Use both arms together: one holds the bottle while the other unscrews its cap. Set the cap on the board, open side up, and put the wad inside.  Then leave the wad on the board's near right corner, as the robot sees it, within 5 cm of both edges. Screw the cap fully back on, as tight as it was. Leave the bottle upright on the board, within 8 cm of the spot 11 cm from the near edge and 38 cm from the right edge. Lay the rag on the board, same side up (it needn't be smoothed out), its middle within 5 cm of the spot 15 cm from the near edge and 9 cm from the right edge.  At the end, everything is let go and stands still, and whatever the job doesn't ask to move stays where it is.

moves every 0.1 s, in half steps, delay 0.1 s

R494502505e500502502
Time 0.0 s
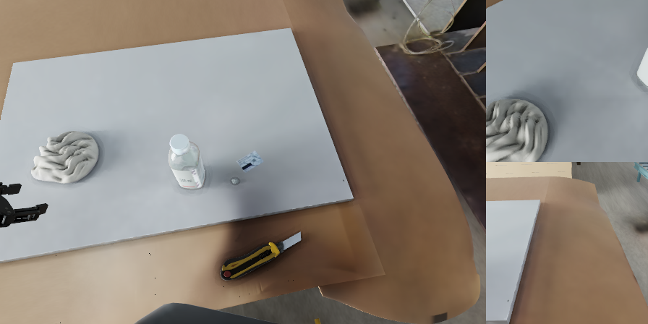C563 R617626284483557580598500521063e595605191 L405626296528583548584503446063e393597225

R482506522502496502500e499504508
R463512544505492506500e498508518
R441516565507488507500e495512529
R418520580507484509500e492516535
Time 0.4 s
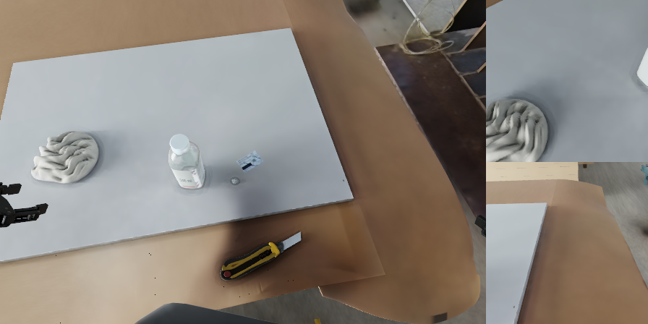C563 R610628292477555581597502526063e594606194 L405626296528583548584503446063e393597225

R398520592509480511500e491518543
R377518601511478511500e487518548
R354516601511476511500e484518552
R332514596511472511500e480518557
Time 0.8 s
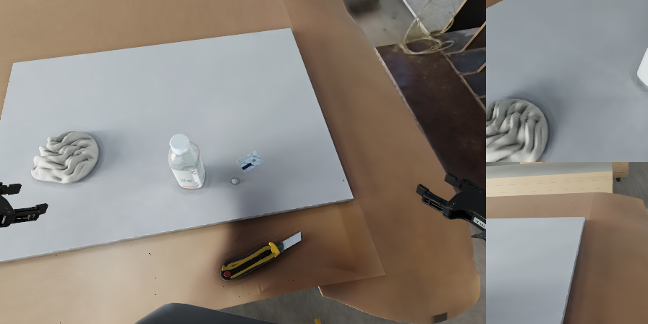C563 R590632308463548580592506539063e592609201 L405626296528583548584503446063e393597225

R316508585511470511500e477516559
R301504573513470511500e473516559
R293498556513470509500e470512556
R290494534513470507500e470510556
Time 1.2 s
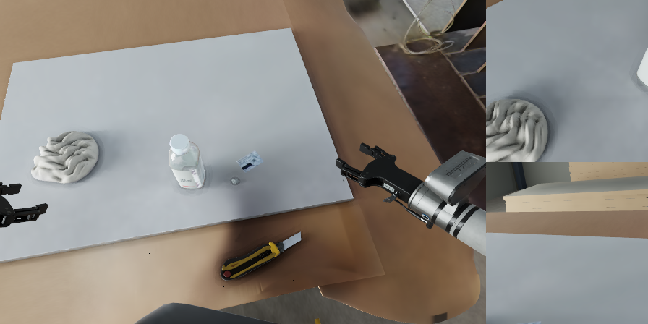C563 R552635324444539573581508558063e588612212 L405626296528583548584503446063e393597225

R295490517513470505500e470506554
R303490498513470505500e467504550
R317486485513472505500e469502546
R336486472510474503500e470502540
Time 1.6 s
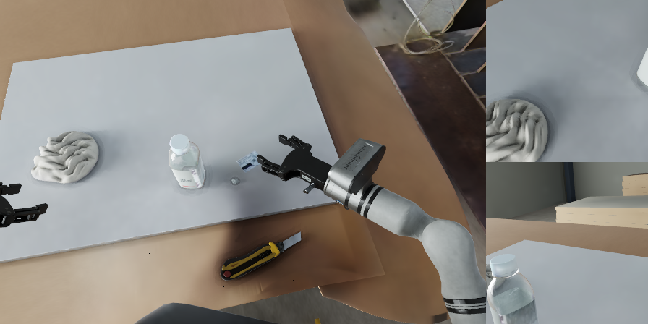C563 R511634326428531562567505574063e582613222 L405626296528583548584503446063e393597225

R363488467510478501500e474500533
R389490466508482501500e479500525
R420494473506486501500e484500518
R454494483504492502500e491500511
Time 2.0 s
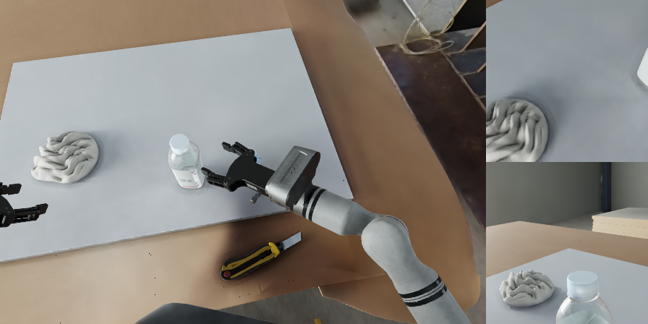C563 R485632320419527553555501584063e577614228 L405626296528583548584503446063e393597225

R481498494e496500504
R494498499
hold
hold
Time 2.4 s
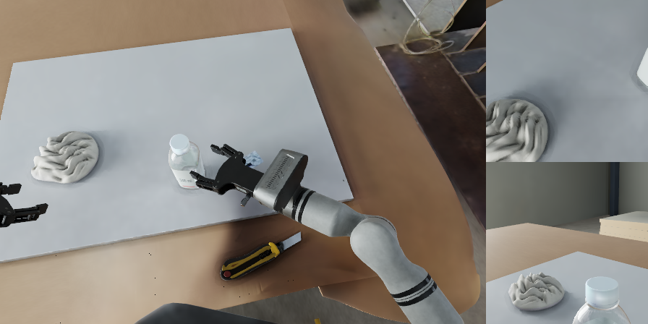C563 R481632318418526551553500585063e576613230 L405626296528583548584503446063e393597225

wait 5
R483496512
R464492522
R457488527
R460488523e497478547
R468490520e507474543
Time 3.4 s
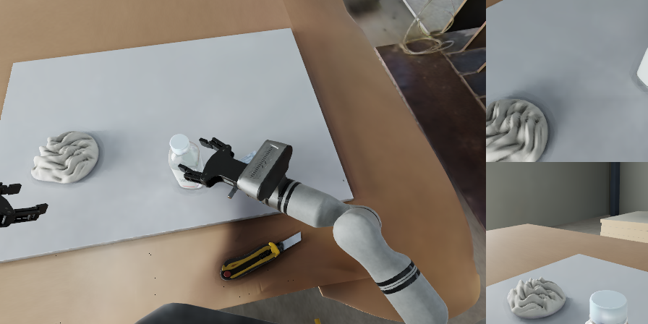C563 R474630322418526551553501585063e572612235 L405626296528583548584503446063e393597225

R480494518
R486496516
R485496510
R487496510e507482525
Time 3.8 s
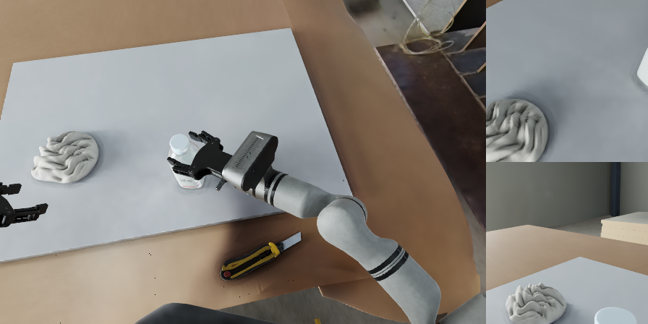C563 R469629325418526551553500585063e572609241 L405626296528583548584503446063e393597225

R489498507e511478527
R495498511
R495498511
R491498509
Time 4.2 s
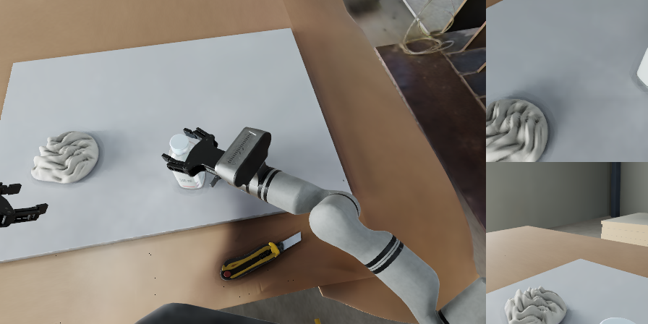C563 R467628326418526551553500585063e573606245 L405626296528583548584503446063e393597225

R493498505e506484517
Re510486513
R506500503
R504498504
